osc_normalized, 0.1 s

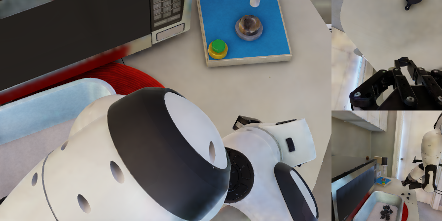R 510 -240 50, 39 -52 -76, 79 62 -1, 22. Camera 162 90 954, 45 -14 -88, -31 -95 0

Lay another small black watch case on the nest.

[0.089, -0.016, 0.011, -0.006, -0.001, 0.063, 0.73]
